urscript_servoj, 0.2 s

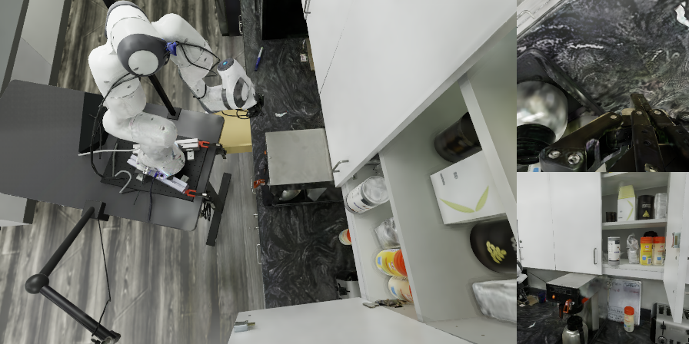R joints 87 13 -51 -150 -58 176 113, 375 295 293, 38 2 -92, 29 94 15, 0. Camera 491 -353 1421, -6 30 -95, 98 19 0
servoj([1.5111, 0.2185, -0.8846, -2.6232, -1.0086, 3.0664, 1.9792])
rq_move(254)

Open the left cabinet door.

servoj([1.5353, -0.1736, -1.0025, -2.6864, -1.2391, 2.8081, 2.0388])
